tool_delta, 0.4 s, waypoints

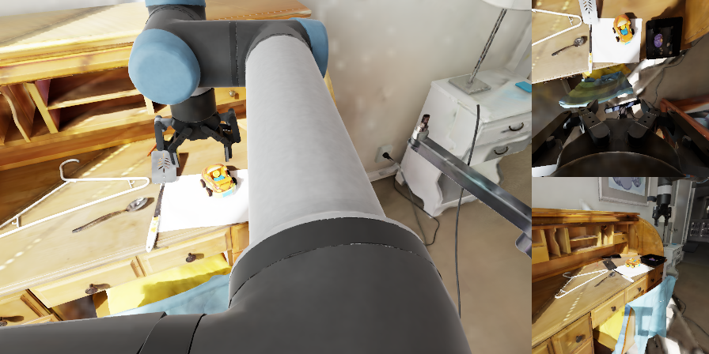R -116 425 486, 1 100 -1, 99 -1 17, 85. Camera 759, 1 70 72, 100 -1 0

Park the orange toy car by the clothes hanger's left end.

R667514620500500468500
